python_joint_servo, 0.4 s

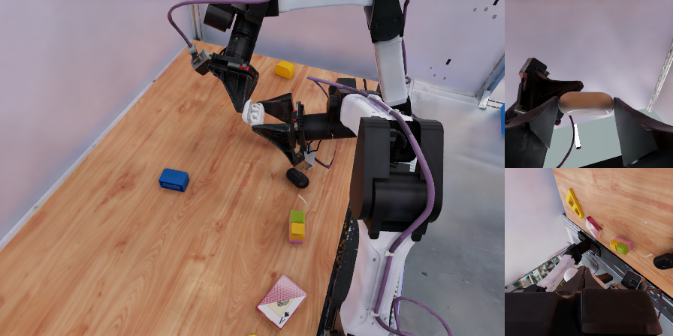R joints 18 114 108 -60 -49 36, 354 -44 224, 1 79 -61, -12 -61 -78, 0. L joints -72 118 89 -45 -76 109, 298 -37 212, 94 25 -24, -25 97 4, 68. Camera 128 441 700, 22 -57 -79, -93 -37 0
right.servo_j([0.312, 1.995, 1.877, -1.054, -0.851, 0.625])
right.gripper.move(0.000)
left.servo_j([-1.249, 2.053, 1.546, -0.784, -1.324, 1.896])
left.gripper.move(0.068)

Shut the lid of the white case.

right.servo_j([0.306, 1.967, 1.849, -1.087, -0.896, 0.614])
left.gripper.move(0.052)
